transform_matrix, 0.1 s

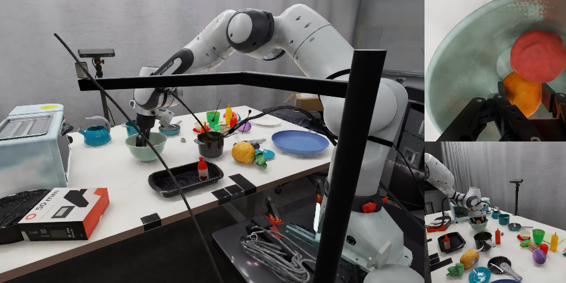R 679 349 36, 9 18 -98, -87 49 1, 47. Camera -338 570 485, 82 -44 -38, -48 -88 0
matrix: -0.481 -0.871 0.094 0.679 -0.853 0.490 0.181 0.349 -0.204 0.007 -0.979 0.036; gripper: 0.047

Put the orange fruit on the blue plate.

matrix: -0.482 -0.871 0.096 0.679 -0.852 0.491 0.181 0.348 -0.205 0.006 -0.979 0.039; gripper: 0.007
